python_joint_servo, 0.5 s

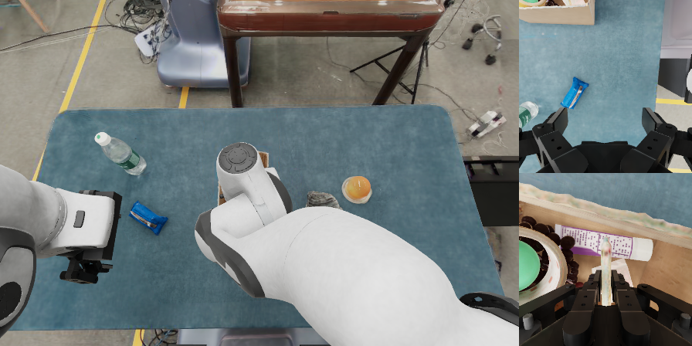R joints 24 17 5 -131 -1 147 58, 459 11 84, -3 0 -100, -96 -29 2, 11. L joints -1 -41 0 -152 -1 113 45, 339 247 325, 4 -2 -100, -100 -1 -4, 85. Camera 247 -32 857, 39 1 -92, 0 -100 -1
right.servo_j([0.423, 0.304, 0.089, -2.284, -0.018, 2.566, 1.010])
right.gripper.move(0.011)
left.servo_j([-0.010, -0.719, 0.008, -2.661, -0.016, 1.978, 0.778])
left.gripper.move(0.085)

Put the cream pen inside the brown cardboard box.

right.servo_j([0.434, 0.332, 0.076, -2.299, -0.042, 2.630, 1.026])
right.gripper.move(0.028)
